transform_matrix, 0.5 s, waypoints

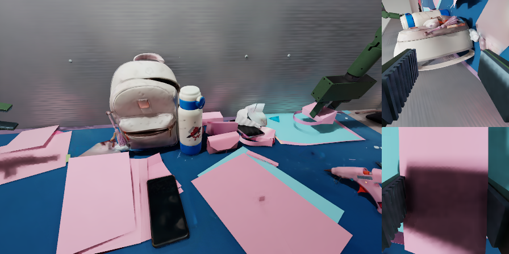R 683 -489 79, 26 3 -97, 14 -99 1, 48. L 486 457 186, 25 -91 -34, 5 36 -93, 53. Base. Head 0 34. Camera 137 1 394, 82 0 -57, 0 -100 0
right matrix: 0.957 0.136 0.256 0.683 0.133 -0.991 0.028 -0.489 0.258 0.008 -0.966 0.079; gripper: 0.048
left matrix: -0.966 0.052 0.253 0.486 -0.218 0.364 -0.906 0.457 -0.139 -0.930 -0.340 0.186; gripper: 0.053
base: 0.000 0.000 0.000
head: 0.000 0.599

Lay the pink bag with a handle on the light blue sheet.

right matrix: 0.955 0.140 0.262 0.685 0.138 -0.990 0.029 -0.488 0.263 0.008 -0.965 0.050; gripper: 0.042
left matrix: -0.966 0.051 0.253 0.486 -0.218 0.362 -0.906 0.457 -0.138 -0.931 -0.339 0.186; gripper: 0.052
head: 0.000 0.598
